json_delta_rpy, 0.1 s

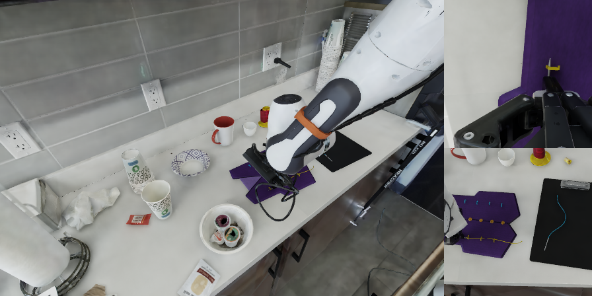R 505 116 18, -1 0 -100, 100 -4 -1, 1. Camera 159 500 631, 67 -35 -65, -51 -86 -6

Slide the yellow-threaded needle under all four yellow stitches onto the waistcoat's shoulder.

{"arm": {"grip": 0.00}}
